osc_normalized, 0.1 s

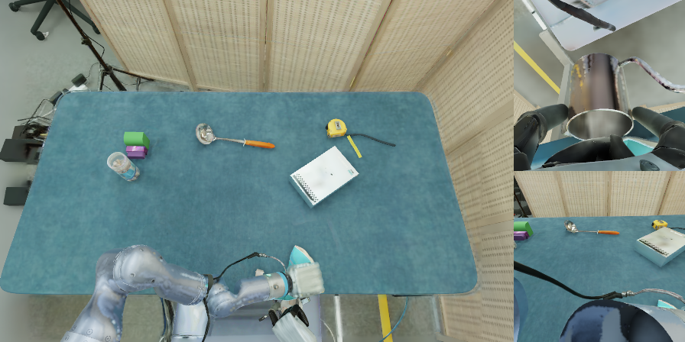R 128 -132 -17, 43 -12 -89, 38 92 6, 61, tips -7 89 121, -25 143 138, -26 77 91, -40 74 78, -56 68 70. L 193 -163 9, -26 3 -96, 13 -99 -7, 26, tips -5 94 114, 15 125 141, 25 76 97, 36 77 77, 51 74 68. Camera 221 -25 869, 36 -1 -93, 1 -100 1

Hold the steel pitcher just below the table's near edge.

[0.000, 0.000, 0.000, 0.000, 0.000, 0.000, 0.67, 0.000, 0.000, 0.000, 0.000, 0.000, 0.000, 0.000, 0.000, 0.000, 0.000, 0.000, 0.000, 0.000, 0.000, 0.000, 0.085, 0.003, 0.002, 0.006, -0.079, -0.009, 0.46, 0.000, 0.000, 0.000, 0.000, 0.000, 0.000, 0.000, 0.000, 0.000, 0.000, 0.000, 0.000, 0.000, 0.000, 0.000]
